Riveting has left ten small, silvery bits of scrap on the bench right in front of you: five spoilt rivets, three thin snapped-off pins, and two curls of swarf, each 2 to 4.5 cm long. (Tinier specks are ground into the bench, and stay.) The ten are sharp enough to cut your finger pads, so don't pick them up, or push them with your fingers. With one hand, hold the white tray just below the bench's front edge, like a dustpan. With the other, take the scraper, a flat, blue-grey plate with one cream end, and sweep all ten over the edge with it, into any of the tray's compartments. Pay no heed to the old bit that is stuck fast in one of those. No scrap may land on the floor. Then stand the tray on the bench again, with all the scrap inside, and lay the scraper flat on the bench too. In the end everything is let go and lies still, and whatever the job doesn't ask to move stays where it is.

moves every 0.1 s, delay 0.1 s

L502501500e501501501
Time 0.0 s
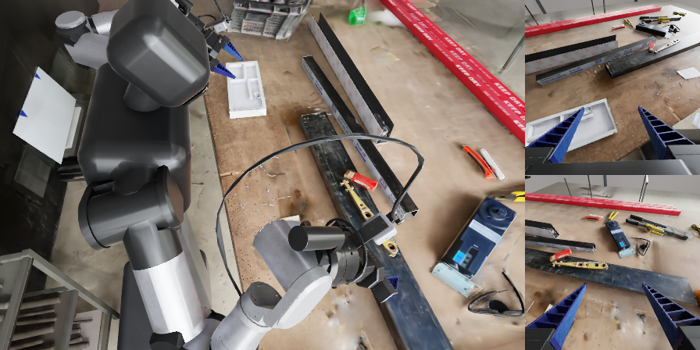C551 R562664324574557536545499411104e473666279 L480666495580558484481500402103e369627473

L507505499499500500500e504503505
L514511497497499500500e508506511
L521516494496499501500e512508516
L528519490495500501500e517509521
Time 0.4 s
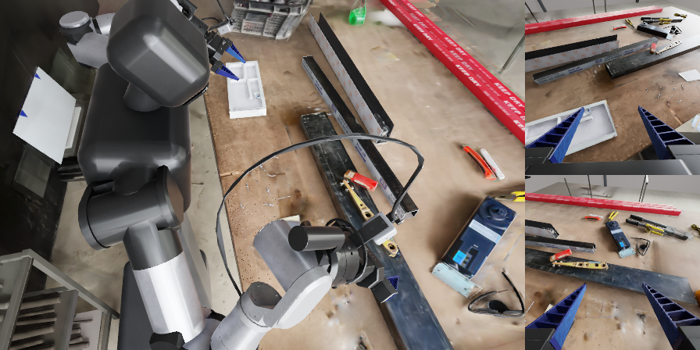C551 R562664324574557536545499411104e473666279 L485670495580558484483496402103e372628477

L535520486495501500500e522510525
L539522482496501500500e526511526
L542522477496502500500e530509527
L544519471496503499500e535507528
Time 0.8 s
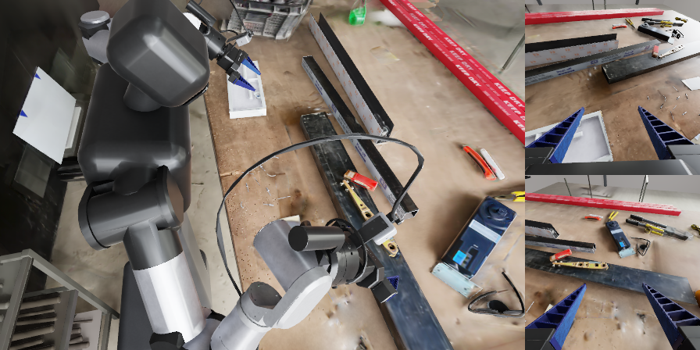C551 R562664324574557536545499411104e473666279 L501679489579557480482490402103e383632487

L544517467497504499500e538504527
L542514462499505498500e540500525
L539510459500506497500e542495523
L534507456500508496500e542490520
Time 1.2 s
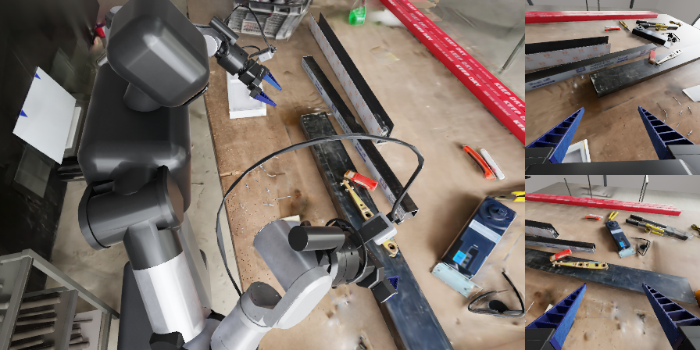C551 R562664324574557536545499411104e473666279 L518685475580555475477489403103e398631497

L528504456500509496500e542485516
L521502457501510496500e540480513
L513500459501511497500e537476509
L505501463501512498500e533473505
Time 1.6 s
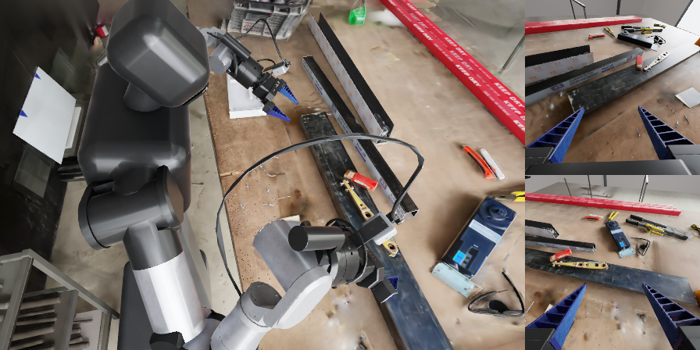C551 R562664324574557536545499411104e473666279 L527686460579550466466491407103e413625503

L498501468502512498500e528471502
L491501475502511500500e522469499
L485501480501511502500e517468496
L482502487501510503500e513469494
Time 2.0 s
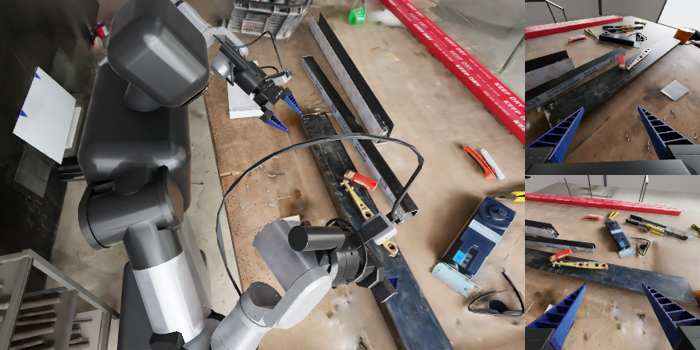C551 R562664324574557536545499411104e473666279 L525685447573550453449492414103e424612503

L480503493502509504500e508472493
L479503498502507504500e504474492
L479503502502506505500e501477492
L480503503501504505500e499481493
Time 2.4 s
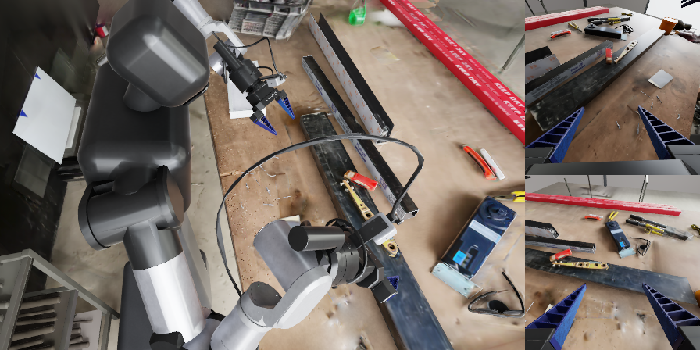C551 R562664324574557536545499411104e473666279 L517687446564555447441491420103e427601500

L484501504501503504500e498485494
L487501504501502503500e497489495
L493500503e498493497
L497500501e499497499
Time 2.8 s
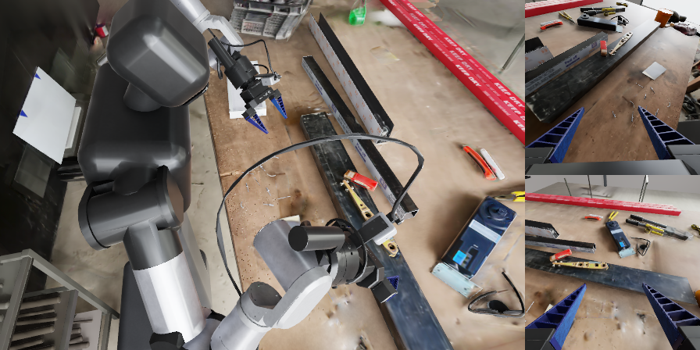C551 R562664324574557536545499411104e473666279 L512687447560559446439490421103e426596498

hold
hold
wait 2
L500499498e500500500
L503497496498500499500e500504502
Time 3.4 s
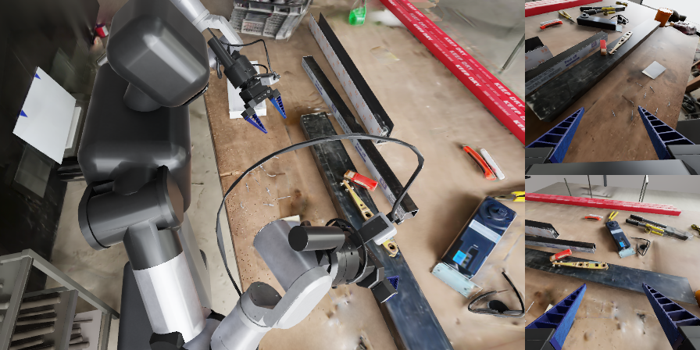C551 R562664324574557536545499411104e473666279 L511687447560559445439489422103e426596498

L507494493496501498500e499510505
L511491489493502497500e499517507
L514489484491503495500e500522509
L514488479490504495500e503527509
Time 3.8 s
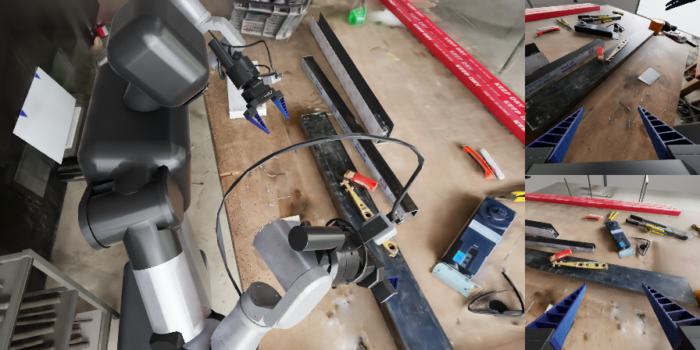C551 R562664324574557536545499411104e473666279 L514684443560552440437486424103e426601500

L514487473489506496500e507530509
L514487468489508496500e512534508
L512489462489510497500e518536506
L509492455490513499500e526536503
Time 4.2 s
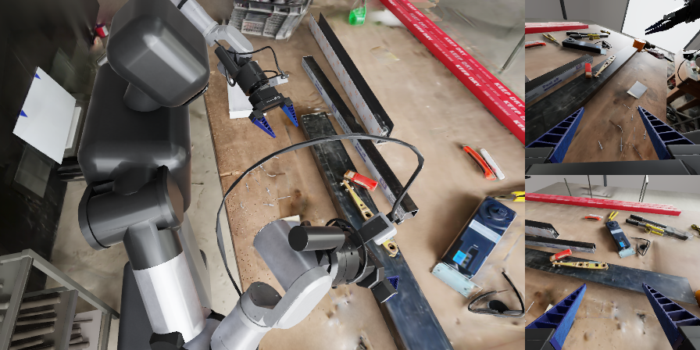C551 R562664324574557536545499411104e473666279 L519679428554537425427477436103e432615503

L506494449491516500500e534536499
L502498445494518501500e540533494
L498503442498519502500e545528489
L494507441501520502500e550522483
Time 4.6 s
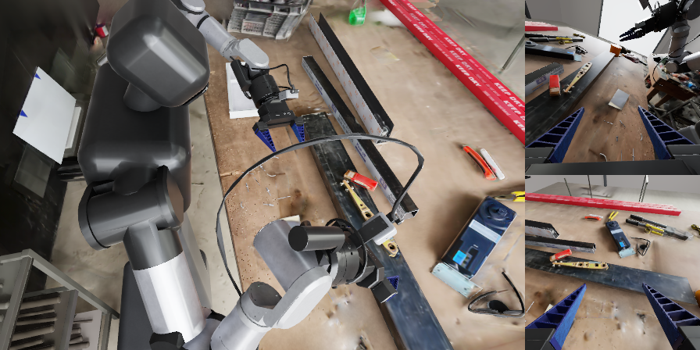C551 R562664324574557536545499411104e473666279 L519678405532531411414470459103e447628501

L490511441505521502500e553516477
L488517445510521502500e554509471
L488521450514520501500e554501466
L490526457517518500500e551495461
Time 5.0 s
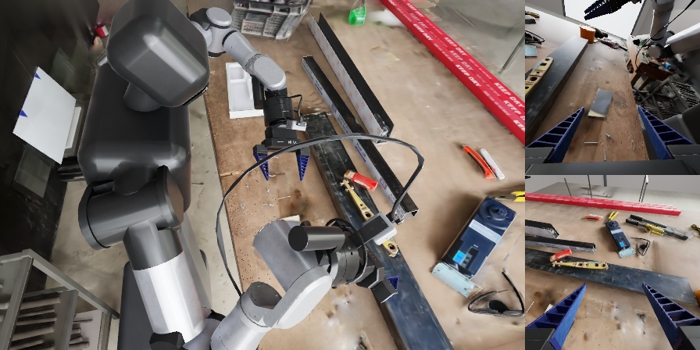C551 R562664324574557536545499411104e473666279 L514685383503544410406470482103e468633490

L493528465520516498500e546490458
L497528473522514495500e540485456
L502526480522511493500e535482456
L508524487522509492500e528480456
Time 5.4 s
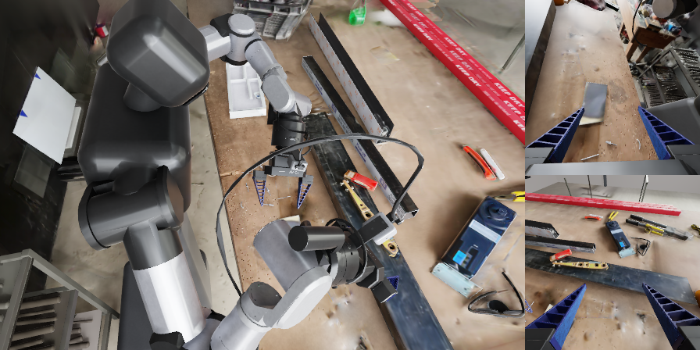C551 R562664324574557536545499411104e473666279 L512697371490569428403478493103e484628473

L512521492521507491500e522480458
L516517495518504490500e517482462
L516512498515503490500e511484468
L515508499513502491500e508487474
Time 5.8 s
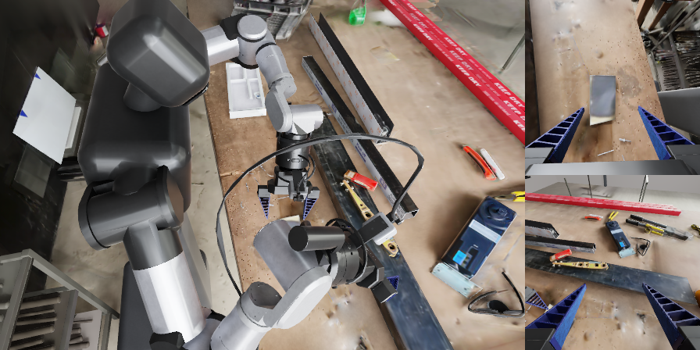C551 R562664324574557536545499411104e473666279 L517705369496586450400493496103e492621458

L512505499509502493500e505490480
L507503499505501496500e503494488
L504501500e501498495
hold
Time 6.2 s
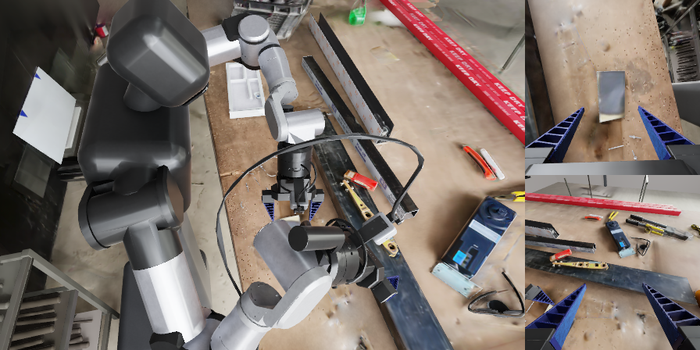C551 R562664324574557536545499411104e473666279 L520706368501591458400500497103e494618452

hold
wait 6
L500505499500499500490
L499510498500499500490
L498513498500499500493
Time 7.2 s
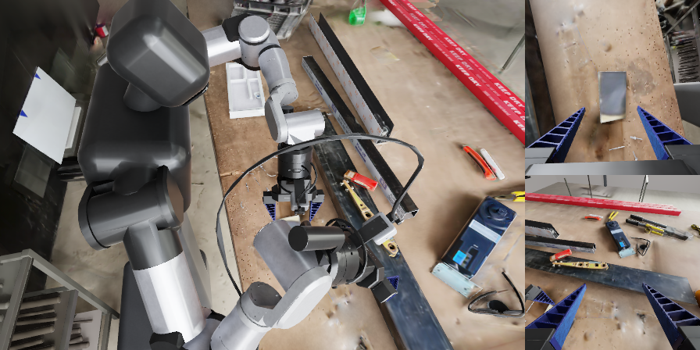C551 R562664324574557536545499411104e473666279 L520707368502591458400500497095e494619451

L499510499
L499509499
L500510500
L499510501
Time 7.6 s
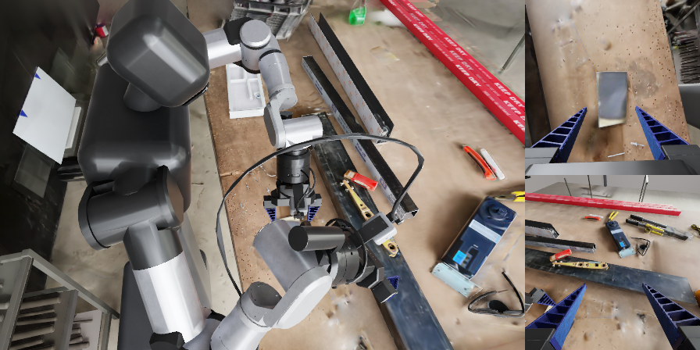C551 R562664324574557536545499411104e473666279 L520711367502591458400500496094e495620450

L499509501
L499508500
L499508500
L500506500
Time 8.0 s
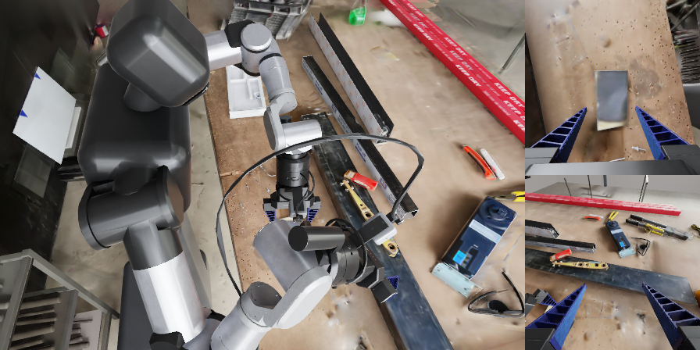C551 R562664324574557536545499411104e473666279 L520714367502591458400500496094e495622450

L500505501
L500505501
L499506501
L499506501
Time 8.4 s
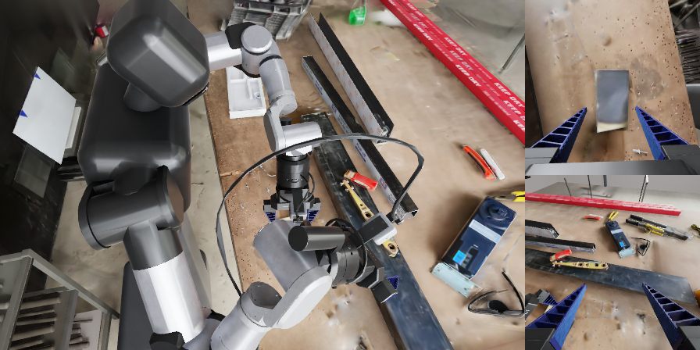C551 R562664324574557536545499411104e473666279 L520715367502591458400500496094e495623449

L499505501
L500505501
L500505500
L499505501
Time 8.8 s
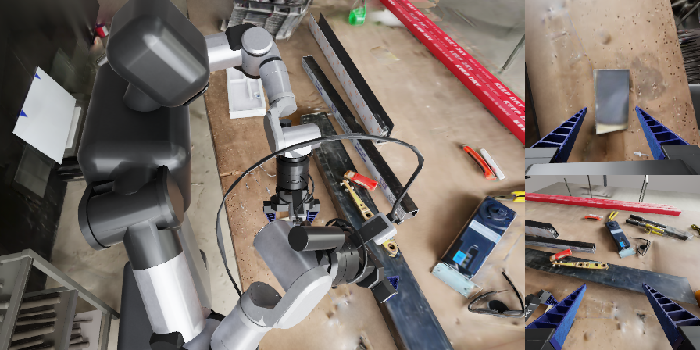C551 R562664324574557536545499411104e473666279 L520717367502591458400500496094e495624449

L499505501
L499505501
L499503500
L499503500
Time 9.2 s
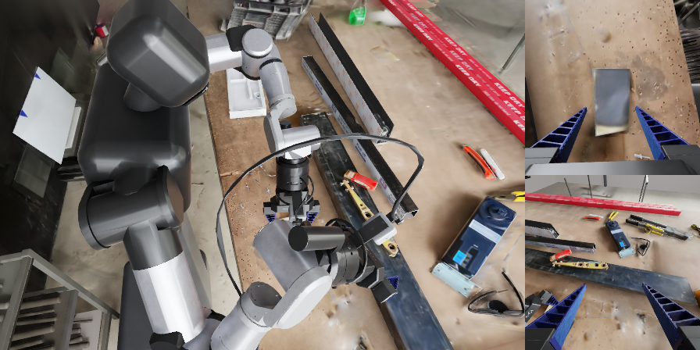C551 R562664324574557536545499411104e473666279 L520718367502591458400500496094e495625449

L500504501
L500505501
L500504501
L499503501
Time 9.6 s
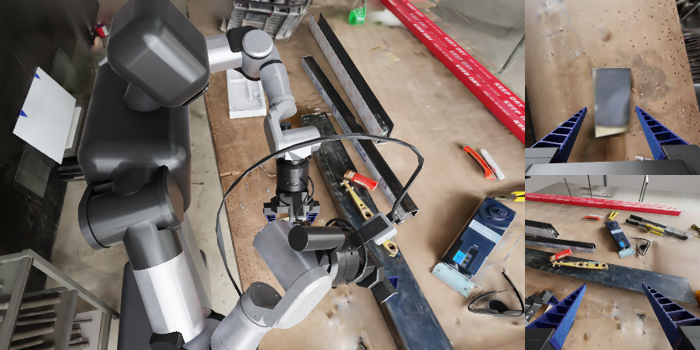C551 R562664324574557536545499411104e473666279 L520719367502591458400500496094e495625449

L499502501
hold
hold
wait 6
L499502500500499500487
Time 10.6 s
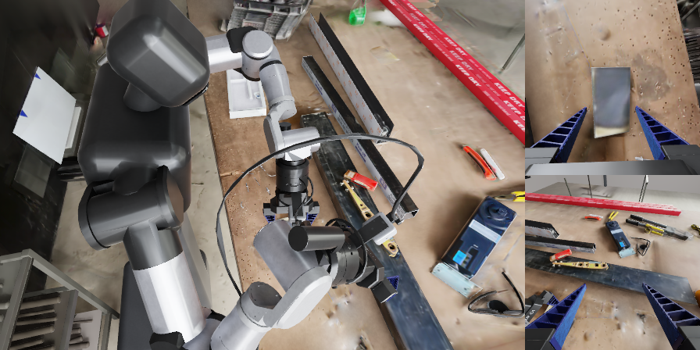C551 R562664324574557536545499411104e473666279 L520720367502591458400500496094e495626449

L498503500500499500487
L498502500500500500460
L499501500500500500460
L500501501500500500460
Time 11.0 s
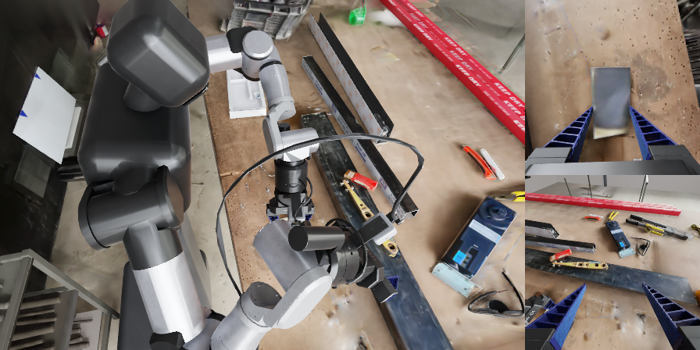C551 R562664324574557536545499411104e473666279 L520720367502591458400500495070e495626449

L500501501500500500460
L500501501500500500460
L500495501500500501490
L500489501500499502490
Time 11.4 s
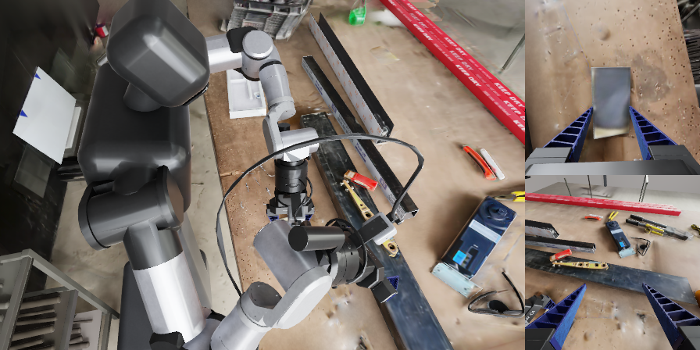C551 R562664324574557536545499411104e473666279 L519720367502591458400500495070e495625449

L501485500
L502482498498495504490
L500482499497492509490
L503488499498494506490
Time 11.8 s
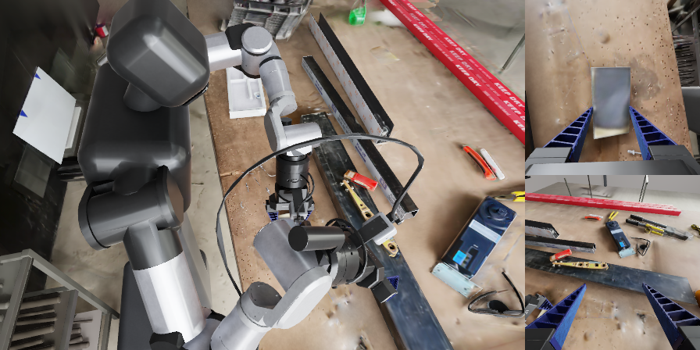C551 R562664324574557536545499411104e473666279 L518714367497590456401491489070e495624451

L502489500497492507490
L499486500496489511490
L502484501496488512490
L502484500496488512490
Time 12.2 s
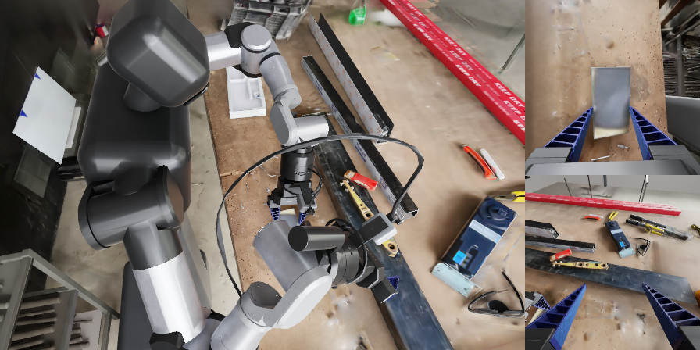C551 R562664324574557536545499411104e473666279 L518710368491587452405477477070e494625453

L502484500495487513490
L502484500495487513490
L502484500496488513490
L501483500496488512490
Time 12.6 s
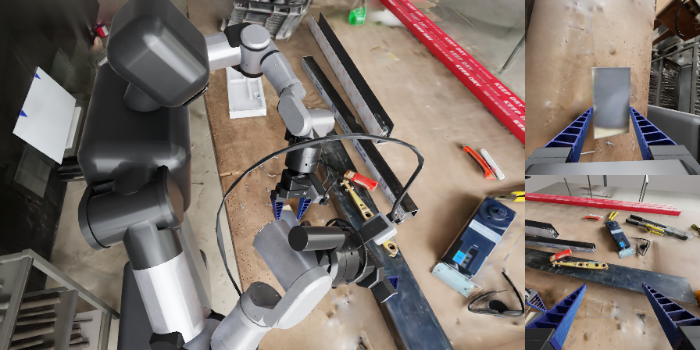C551 R562664324574557536545499411104e473666279 L517704368483582445417458463070e493626456

L502483501495488512490
L501484501495488513490
L502490500497493507490
L502495500
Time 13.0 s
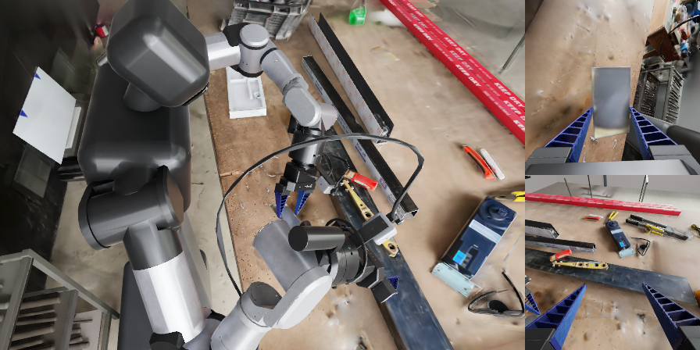C551 R562664324574557536545499411104e473666279 L517699368480576438430445455070e493627458

L501497499
L501498499
L501498499
L501498499
L501498499
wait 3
R501500499e499500499
R504499496499501498500e498499498
R507498492498502497500e495497495
